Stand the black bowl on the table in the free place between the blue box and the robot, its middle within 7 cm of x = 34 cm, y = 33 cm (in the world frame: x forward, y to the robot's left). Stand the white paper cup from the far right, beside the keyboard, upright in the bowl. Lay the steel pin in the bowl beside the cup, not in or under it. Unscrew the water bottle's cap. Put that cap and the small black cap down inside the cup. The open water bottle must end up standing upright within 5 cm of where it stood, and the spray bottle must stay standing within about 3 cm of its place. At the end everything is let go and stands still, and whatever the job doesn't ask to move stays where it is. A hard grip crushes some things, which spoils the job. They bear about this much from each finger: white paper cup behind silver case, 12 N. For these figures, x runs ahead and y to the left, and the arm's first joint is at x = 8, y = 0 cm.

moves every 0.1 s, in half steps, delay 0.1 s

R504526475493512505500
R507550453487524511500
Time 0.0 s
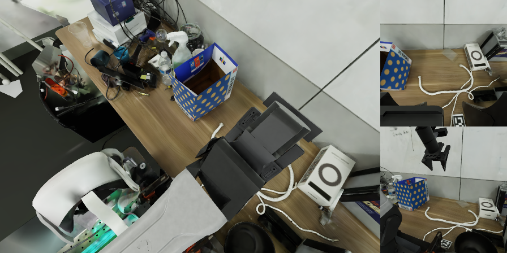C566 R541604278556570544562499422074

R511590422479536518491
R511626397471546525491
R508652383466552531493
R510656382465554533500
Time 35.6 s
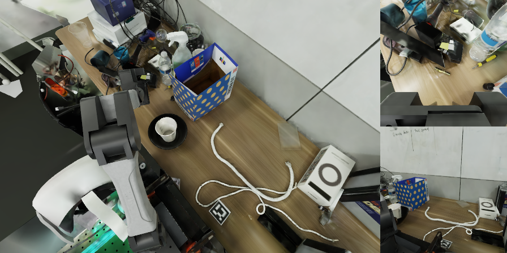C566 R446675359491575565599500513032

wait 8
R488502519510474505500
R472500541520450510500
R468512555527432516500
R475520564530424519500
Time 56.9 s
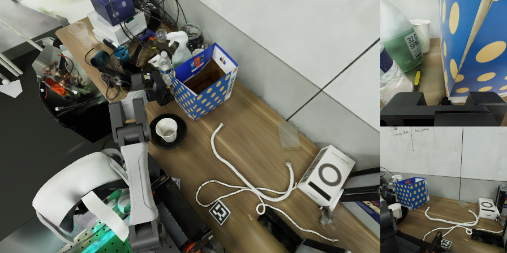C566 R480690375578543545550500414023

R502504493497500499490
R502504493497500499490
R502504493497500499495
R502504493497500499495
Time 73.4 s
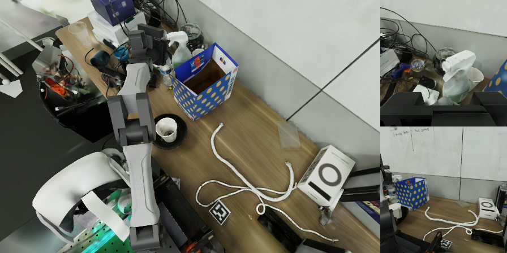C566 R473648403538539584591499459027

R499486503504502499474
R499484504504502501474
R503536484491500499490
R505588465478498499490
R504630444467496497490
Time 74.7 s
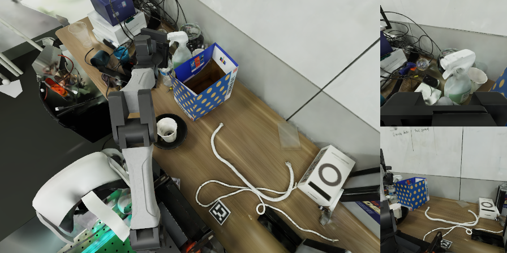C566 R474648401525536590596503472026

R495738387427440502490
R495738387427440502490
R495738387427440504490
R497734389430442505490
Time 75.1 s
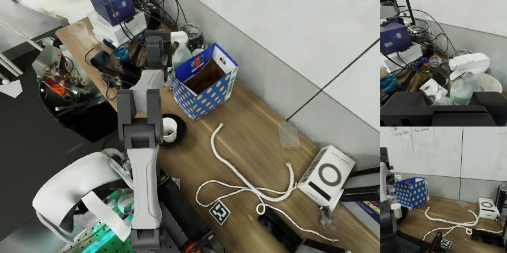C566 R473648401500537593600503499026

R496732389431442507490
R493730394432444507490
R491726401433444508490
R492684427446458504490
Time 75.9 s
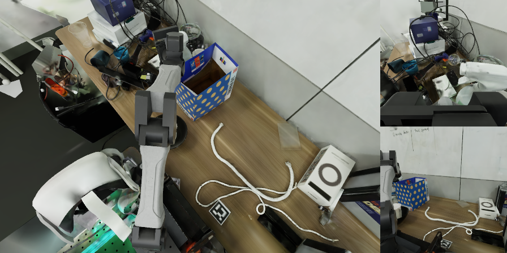C566 R474648400464539585593502538026

R490466525513492500490
R494476515511494501519
R499498498502494499519
R500512487496496499518
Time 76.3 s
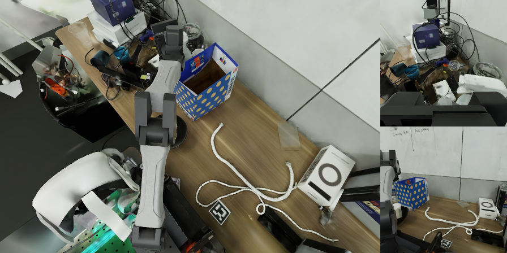C566 R473642403463536585592501540035

R502506487
R504500486496514501500
R504490488498528501500
R505486496500552500513
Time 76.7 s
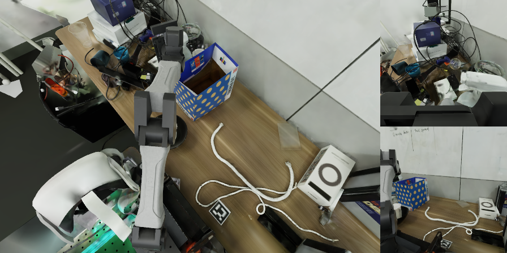C566 R473643400463539585592502539043

R506476511506568498513
R500480517508578499512
R501488516510584499505
R515500514508588499500
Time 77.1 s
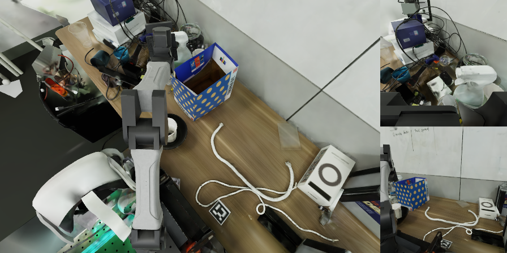C566 R472642400488541590599500513061

R531512510506590500500
R540520512506582500500
R541542509504574501500
R537580496494554500500
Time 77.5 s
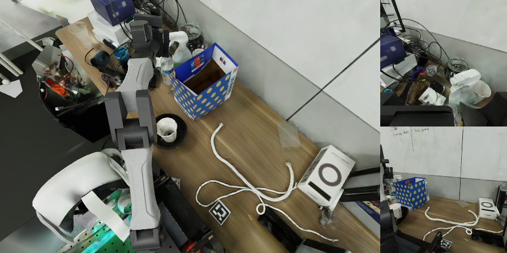C566 R471633404522533592597501477063

R529610486484534501500
R519610483481520500500
R512590487485514499500
R508572493489510499500
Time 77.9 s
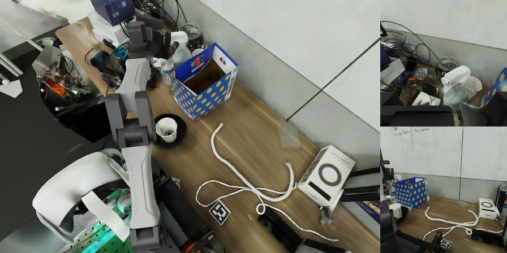C566 R474637404535534587593501462063

R507566495491508499500
R502566495491506499500
R502566495489506499500
R502562495489504499500
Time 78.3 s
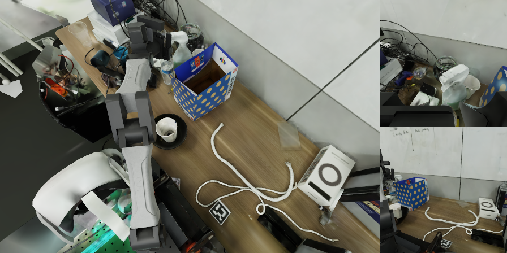C566 R475639404537534586592501460063

R499546496494502500500
R497520497
R497496499
R496492501
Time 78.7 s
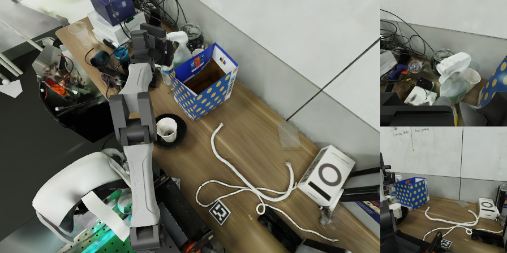C566 R476647403539538584591499458063

R496492501
R498492501
R498492501
R498490501
R499486503
R499482504
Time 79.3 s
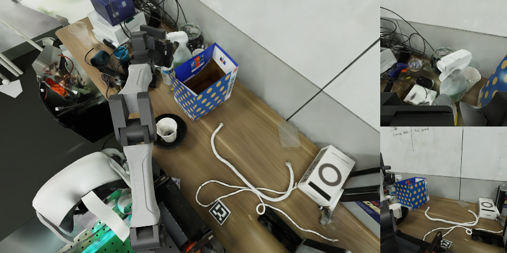C566 R476649402539539584591498459063

R499480504
R499480504
R501484502
R501484502
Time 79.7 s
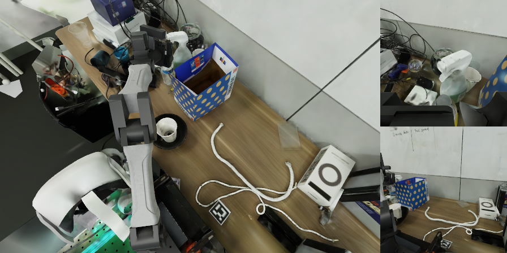C566 R475648402539538584591499459063

R501486502
R501484502
R501484502
R499486503
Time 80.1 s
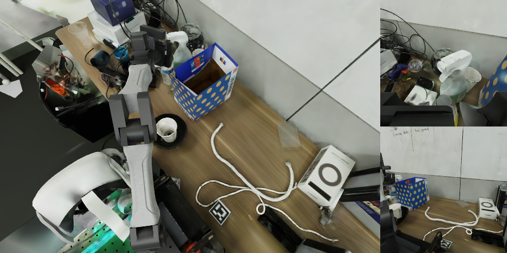C566 R475648403539538584591499459063

R501488502
R500494500
hold
hold
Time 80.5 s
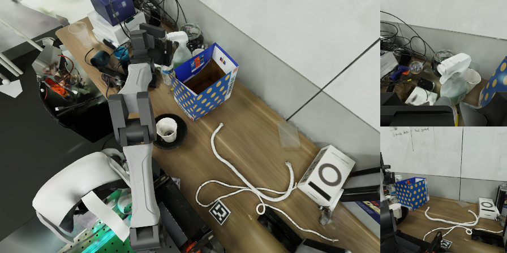C566 R475646403539537584591499459063

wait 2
R500504500
R501506502497500499500
R501506504
R504506505
R504508505
R504516505
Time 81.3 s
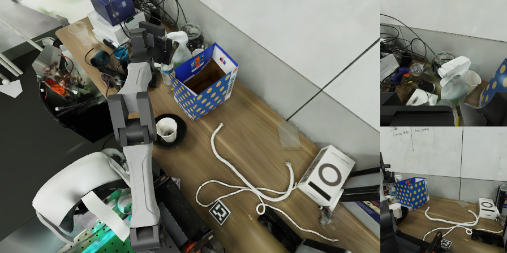C566 R475644404539535585591500459063

R504526501494500500500
R506534498492500501500
R504546494489500499500
R502546495489500499500
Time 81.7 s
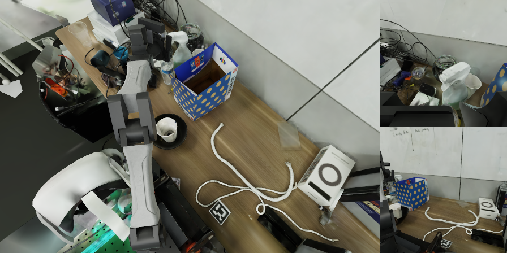C566 R475641405539534586591501459063

R502546495489500499500
R502544495489500499500
R503542497491500499500
R501542496491500499500
R501536496493500498500
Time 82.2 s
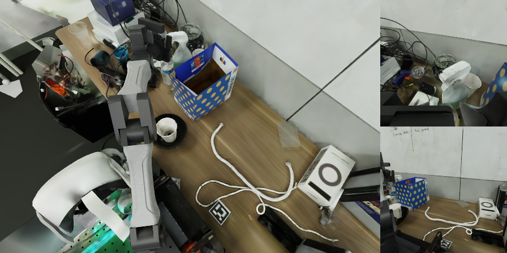C566 R475643405539535585591500459063

R501520497
hold
R501488502
R499488503
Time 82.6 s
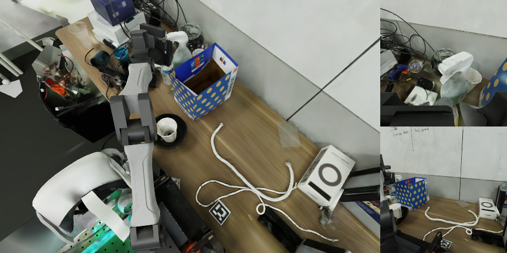C566 R475648404539538584591498459063

R499488503
R501488502
R501490504
R501490502
R499490503
R499490503
R501490502
R503492501
R503494501
R502494499
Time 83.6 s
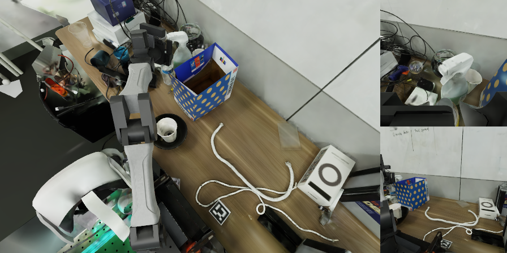C566 R475647404539537584591499459063

R500496500
hold
R500496500
R502496499
R502496499500500500460
R502496499500500500460
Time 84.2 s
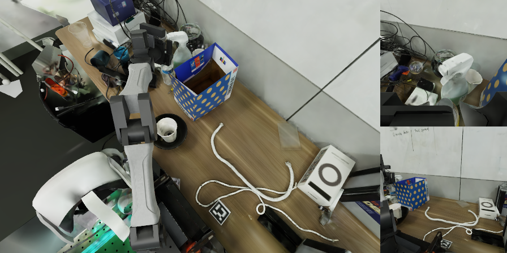C566 R475647404539537584591499459056

R499496498500500500460
R497496499500500500472
R499496498498500501474
R501496497498500501474
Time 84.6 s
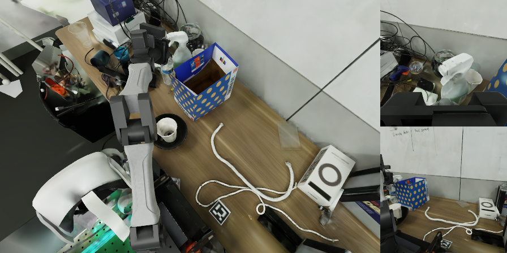C566 R475647404539537584591499459026

R502496499498500501474
R500538483487498500490
R501578466478498499490
R501616447468496498490
R498652433458494500490
R498680422449492499490
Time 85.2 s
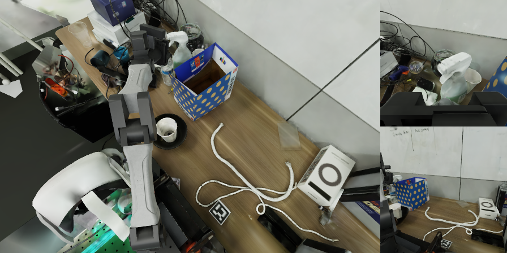C566 R475647403539537585591500459026

R498706410438490498490
R500708407437476501490
R500710407435462501490
R498708408436450505490
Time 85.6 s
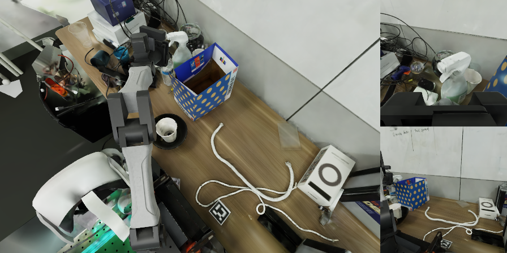C566 R475647402535535587592501462026

R498710410434446506490
R496712408434442506490
R494712409434442506490
R494710409434442506490
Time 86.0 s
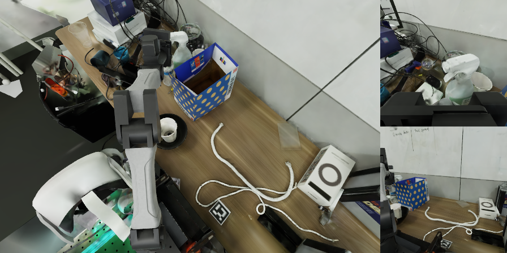C566 R475647402514535593599502484026

R495712406434442506490
R495710406437444507490
R496708408437444507490
R493668432449460505490
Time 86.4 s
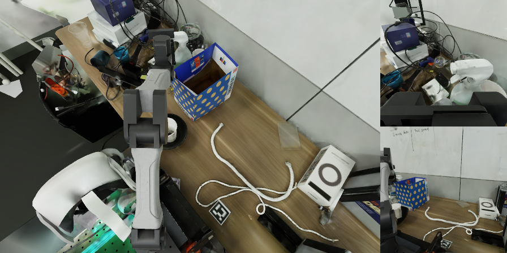C566 R475647401489535593599501512026

R496630457458474502490
R494592477471484502490
R496554495483490500490
R499512509496492499490
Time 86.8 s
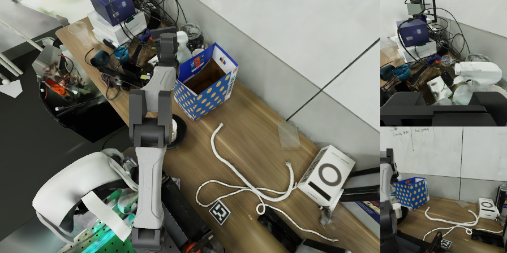C566 R474647401477538590597501524026

R500472523508494499490
R501462516504496501490
R501464502496496501490
R501464491490496501490
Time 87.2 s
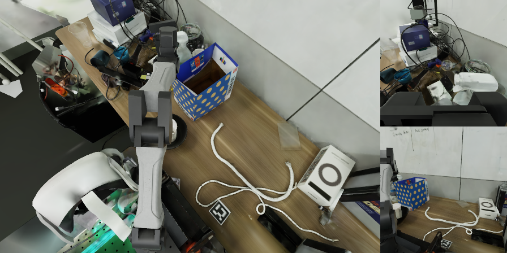C566 R474641403477536590597500525026

R502450487490498501490
R506414487498500501490
R509380489506502500490
R513370476508508499490
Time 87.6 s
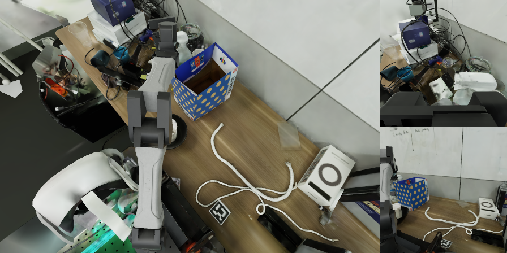C566 R474638401476542588597502525026

R520372466508514497490
R521416444497518497490
R520470430484520497490
R517522433477518500490
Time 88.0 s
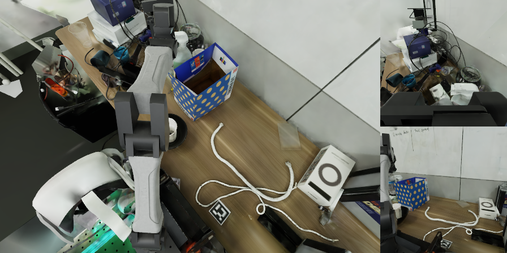C566 R476619395480538590598499522026

R513554440473516501490
R510550461479512501490
R507530477486510503490
R505504490494508502490
